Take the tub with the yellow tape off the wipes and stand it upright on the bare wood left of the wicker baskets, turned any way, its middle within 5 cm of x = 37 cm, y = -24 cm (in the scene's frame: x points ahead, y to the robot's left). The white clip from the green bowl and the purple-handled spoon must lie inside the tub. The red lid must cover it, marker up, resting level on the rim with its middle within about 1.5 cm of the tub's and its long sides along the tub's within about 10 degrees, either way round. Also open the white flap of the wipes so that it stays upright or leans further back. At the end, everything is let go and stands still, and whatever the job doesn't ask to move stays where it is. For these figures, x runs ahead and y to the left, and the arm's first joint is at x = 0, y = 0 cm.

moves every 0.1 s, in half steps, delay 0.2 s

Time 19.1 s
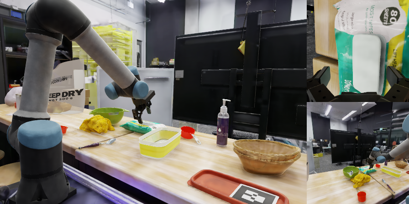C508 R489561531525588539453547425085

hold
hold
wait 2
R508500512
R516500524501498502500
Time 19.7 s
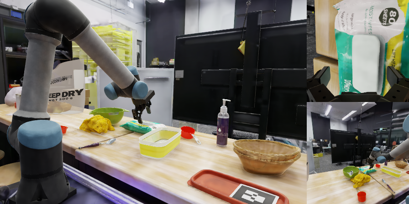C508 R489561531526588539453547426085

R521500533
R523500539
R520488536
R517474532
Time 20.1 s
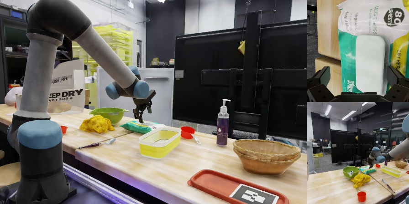C508 R490561533525588540453547425085

R517462532
R518454534
R522456541
R526458548
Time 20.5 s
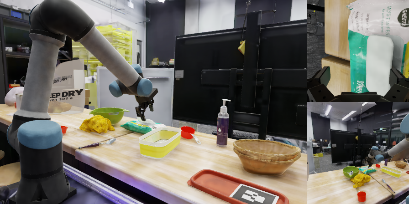C508 R493558537525588540453547425085

R533470555
R534480560
R534496560
R534508558
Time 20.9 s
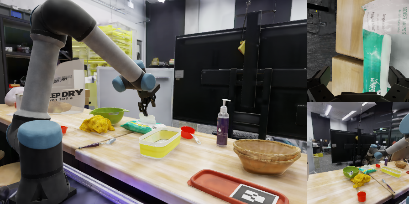C508 R496552542525588540453547425085

R529516549
R524520543
R516516530
R509514520
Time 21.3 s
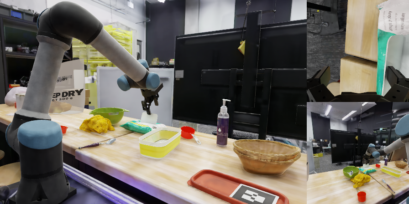C508 R500552548525588540453547425085

R504510511
R501508508
R499506504
R499504504
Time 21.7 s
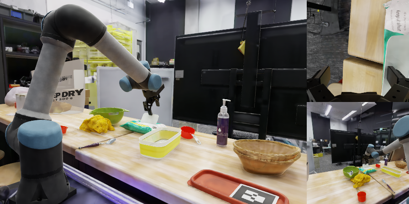C508 R502553551525588540453547425085

R499504504
hold
hold
hold
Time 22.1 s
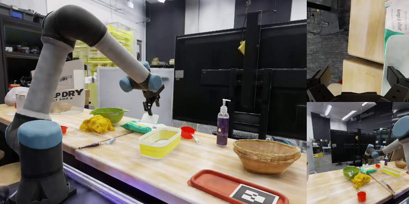C508 R502554551525588540453547425085

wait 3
R490466501
R480436502498500501500
R426430512489496504500
R378434521480490509500
R333452530473488513494
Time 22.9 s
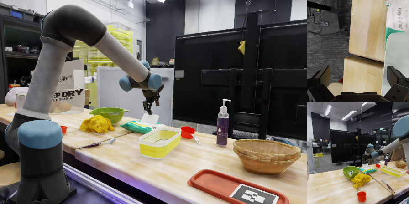C508 R501551552524589539453546425085

R303470533467486515494
R285482537465484516492
R277488537463484516490
R272492537464484518492
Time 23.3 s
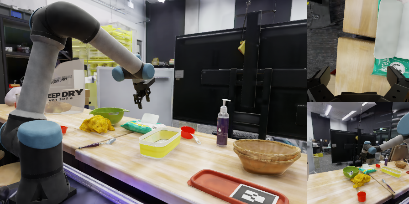C508 R483546556518593531454536419083

R272494537464484518495
R284520533462484519494
R297544531460482519500
R349568522465484516500
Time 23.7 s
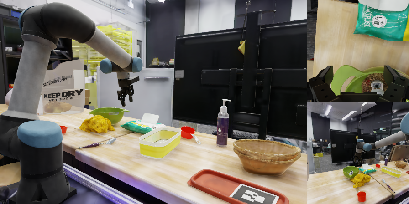C508 R456545561510598518458520412075

R397582513471486514500
R439566505480490509500
R467548502487494506500
R483528499493498504500
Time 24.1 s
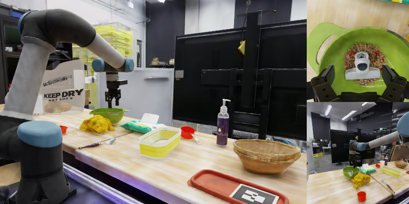C508 R437551564502600504463505407072

R491514499
R496508499
R497504499
hold
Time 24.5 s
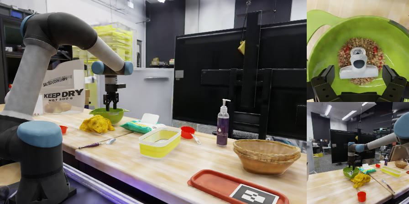C508 R434556564500600500465501406072

hold
hold
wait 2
R498522501501496497483
R494546502503494497483
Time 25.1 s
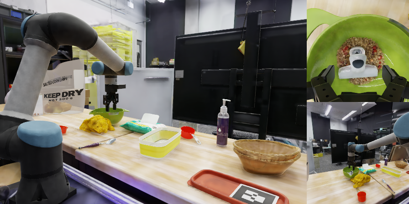C508 R434556564500600500464500407072

R494560502503494497483
R496570501501494497490
R497560499501496497490
R497550499
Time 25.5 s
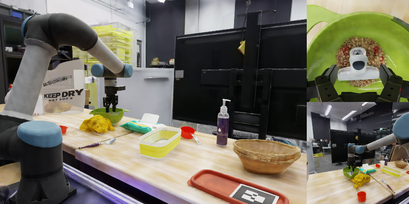C508 R433560564501600501466501406060

R499534498
R499522498
R499514498500500500460
R499510498500500500460
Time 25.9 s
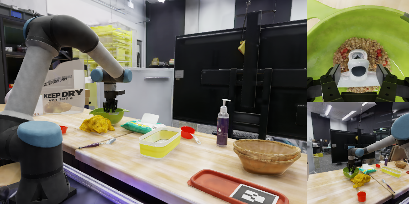C508 R433566564501600501467502406055

R500506500500500500460
hold
R500500500500500500460
R500500500500500500469
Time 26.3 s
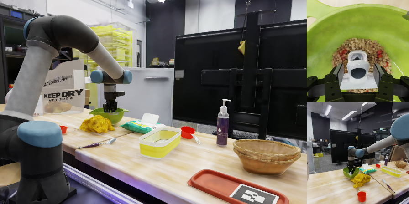C508 R433567564501600501467502406039

R500498500500500500469
R500498500500500500469
R500466500
R500432500
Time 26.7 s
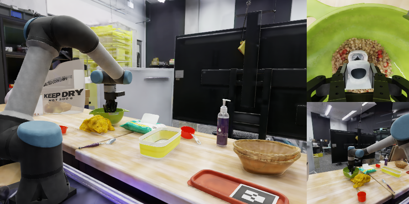C508 R433568564501600501467502406031

R500390500
R500358500
R514344479
R526340458
R554374415500502500490
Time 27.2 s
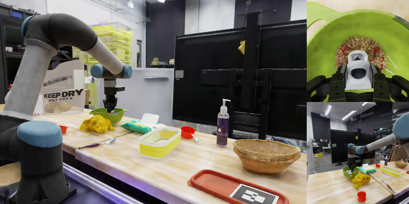C508 R433558564501600501467501406031

R578406378
R597440346500506500490
R608464328
R612480316500506500490
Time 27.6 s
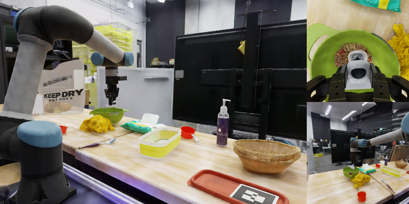C508 R438543556501600500467501406031

R615488313502506499490
R615492311502506499490
R615492311502506499490
R614494309500506500490
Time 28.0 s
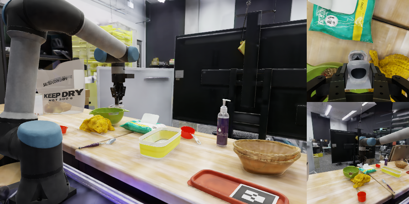C508 R452540534501600500465500406031

R614494309500506500490
R614494309500506500490
R614496309500506500490
R614496309500506500490
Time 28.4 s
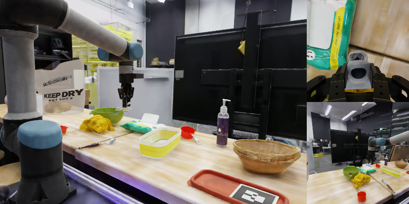C508 R466540512501600500463500407031

R614496309500506500490
R614496309500506500490
R614496309500506500490
R612496310500508500490
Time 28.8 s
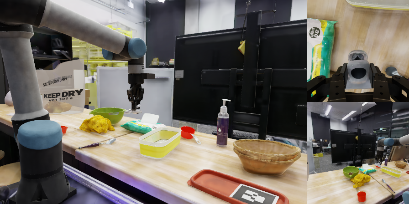C508 R480540489501600500461500408031

R612496308500508500490
R608512315500508500490
R602526323500506500490
R577548368
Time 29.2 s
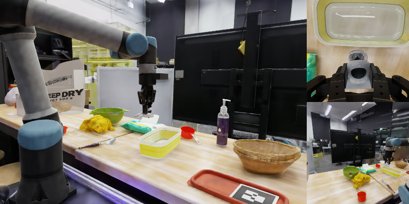C508 R494540467500600499458500409031

R554562407500504500490
R531552446
R515538470
R508522485
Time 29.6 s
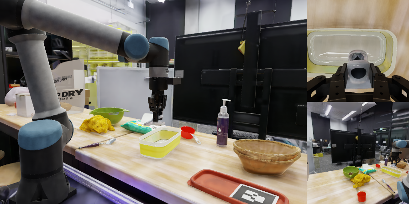C508 R504545450500600499456499410031

R504510492
R503504495
R503500497
hold
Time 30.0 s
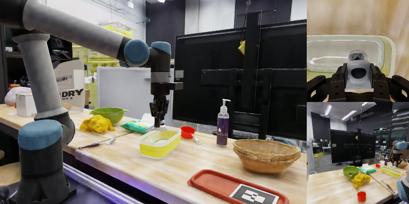C508 R505548447500600499456499410031

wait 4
R500528500
R499556498
R497588499
R497610499
R497612499
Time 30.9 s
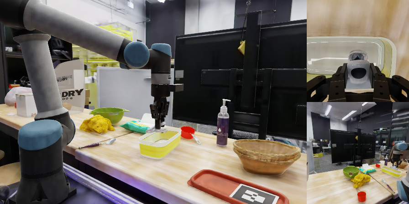C508 R506551447500600499455500410031

R497606499
R497582499
R497562499
R497540499
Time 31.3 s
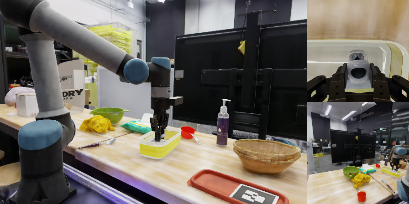C508 R506563446500600499455500410031

R497524499
R497514499501500502519
R498508501501500502519
R498506501501500502519
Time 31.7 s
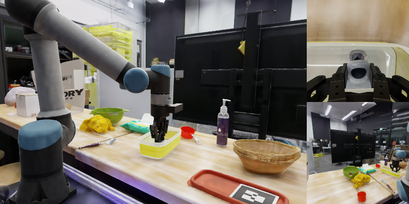C508 R506569446500600499455500410031

R498502501502500499519
R498500501502500499519
R498498501502500499505
hold
